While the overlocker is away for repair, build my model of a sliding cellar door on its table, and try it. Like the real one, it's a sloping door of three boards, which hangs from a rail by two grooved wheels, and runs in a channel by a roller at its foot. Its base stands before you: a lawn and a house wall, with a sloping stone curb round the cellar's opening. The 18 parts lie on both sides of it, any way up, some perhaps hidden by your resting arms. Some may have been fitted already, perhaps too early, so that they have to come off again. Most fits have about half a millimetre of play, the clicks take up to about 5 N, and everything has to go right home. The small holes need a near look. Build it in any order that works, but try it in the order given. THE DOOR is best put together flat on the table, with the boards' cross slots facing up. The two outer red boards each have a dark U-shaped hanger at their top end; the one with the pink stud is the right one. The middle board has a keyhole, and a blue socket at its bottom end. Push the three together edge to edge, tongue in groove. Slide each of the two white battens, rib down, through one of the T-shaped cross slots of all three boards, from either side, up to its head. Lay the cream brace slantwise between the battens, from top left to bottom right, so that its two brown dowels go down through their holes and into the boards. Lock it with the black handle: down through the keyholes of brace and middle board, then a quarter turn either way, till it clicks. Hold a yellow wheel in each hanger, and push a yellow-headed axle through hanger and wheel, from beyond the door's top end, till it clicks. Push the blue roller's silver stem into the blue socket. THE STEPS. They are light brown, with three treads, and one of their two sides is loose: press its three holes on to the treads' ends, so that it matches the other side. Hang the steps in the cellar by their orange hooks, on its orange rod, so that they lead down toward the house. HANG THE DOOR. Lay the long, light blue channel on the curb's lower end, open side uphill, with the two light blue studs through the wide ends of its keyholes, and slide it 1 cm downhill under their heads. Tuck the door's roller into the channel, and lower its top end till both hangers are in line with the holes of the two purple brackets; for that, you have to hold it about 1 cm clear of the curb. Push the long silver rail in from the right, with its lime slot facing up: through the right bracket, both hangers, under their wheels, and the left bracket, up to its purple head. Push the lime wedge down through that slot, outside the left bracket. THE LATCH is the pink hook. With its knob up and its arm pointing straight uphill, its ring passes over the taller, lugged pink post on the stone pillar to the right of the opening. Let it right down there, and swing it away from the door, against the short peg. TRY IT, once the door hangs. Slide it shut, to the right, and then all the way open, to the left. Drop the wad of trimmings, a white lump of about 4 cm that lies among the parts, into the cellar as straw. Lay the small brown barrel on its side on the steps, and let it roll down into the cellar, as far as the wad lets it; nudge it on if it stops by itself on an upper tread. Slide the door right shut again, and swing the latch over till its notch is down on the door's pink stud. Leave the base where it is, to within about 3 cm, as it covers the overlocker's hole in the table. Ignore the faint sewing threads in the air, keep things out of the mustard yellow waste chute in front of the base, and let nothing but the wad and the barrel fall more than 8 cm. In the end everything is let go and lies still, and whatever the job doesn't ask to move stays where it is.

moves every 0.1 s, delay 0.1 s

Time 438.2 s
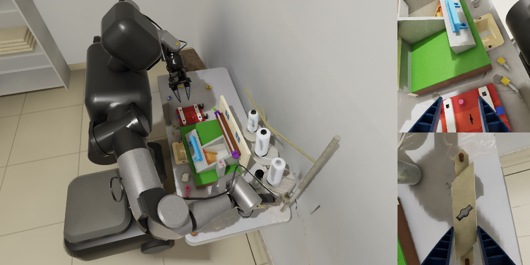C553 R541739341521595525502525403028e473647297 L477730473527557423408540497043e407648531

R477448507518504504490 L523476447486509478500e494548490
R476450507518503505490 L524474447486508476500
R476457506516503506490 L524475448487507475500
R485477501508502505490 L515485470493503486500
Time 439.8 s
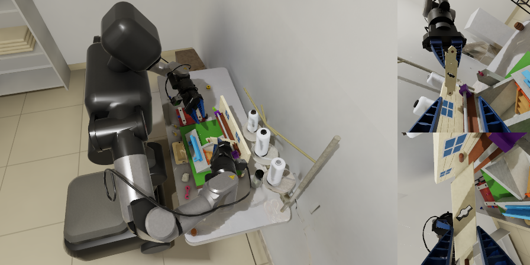C553 R511709402494531595464588469028e465666300 L498711427535507406452587488043e412687512

R468500539516497510490
R465500531515497509490
R472501520510498507490
R481501512506499505490
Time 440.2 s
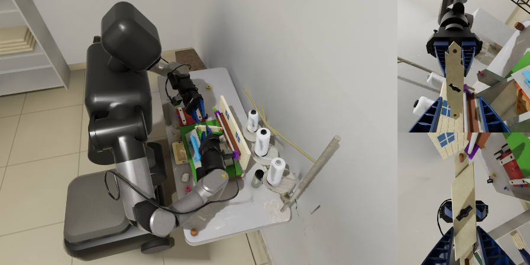C553 R499710415488511599453587485028e462679306 L498711427535506406452587488043e412687512

R491499506503499502490
R496499502
hold
hold
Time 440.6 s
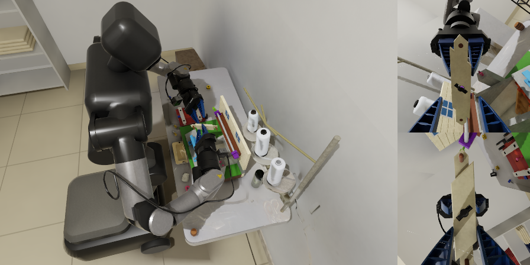C553 R496709416487508599452587487028e461681307 L498711427535506406452587488043e413688512

hold
L504501493500500499500
L507503488501500498500
L504501490
L503500492
